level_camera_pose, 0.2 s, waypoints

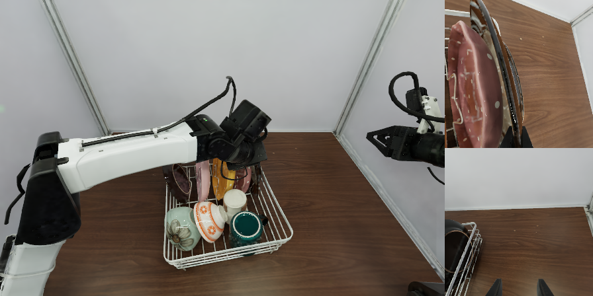R 370 284 388, -26 40 88, 96 21 19, 30. L 89 383 430, 42 67 61, 88 -47 -9, 4. Camera 582, 0 63 77, 100 0 0
R593571347474540588596521519030 L522596358542567561588453491004

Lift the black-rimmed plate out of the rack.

R593571347474539588596521519030 L520587358550558564581443488000
